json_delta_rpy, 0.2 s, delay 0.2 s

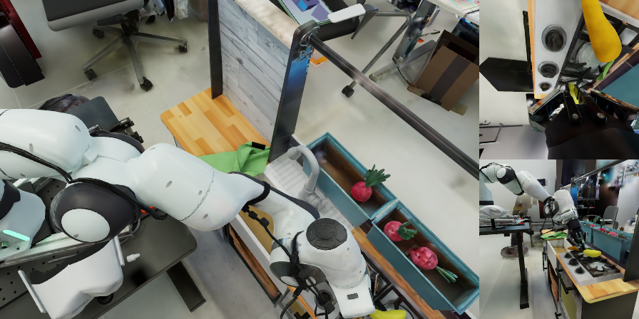R 610 -619 82, 21 -47 -86, 95 31 7, 14. Camera 306 -534 970, 27 42 -87, 84 -55 -1

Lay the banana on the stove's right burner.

{"arm": {"position": {"x": 1.4, "y": -1.2, "z": -5.8}, "rotation": {"roll": -1.7, "pitch": -1.8, "yaw": 0.0}, "grip": 0.00}}
